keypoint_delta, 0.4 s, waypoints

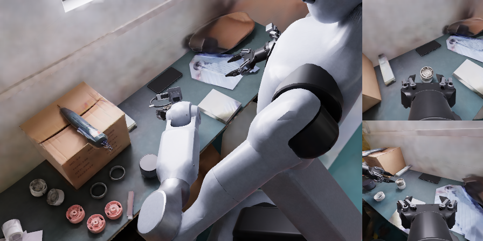R 183 829 1042, -80 58 14, 18 1 98, 90. L -43 900 882, -16 64 75, 97 -3 24, 69. Camera 1018, 0 74 68, 100 0 0

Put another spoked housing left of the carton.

L502500506504500501496500499
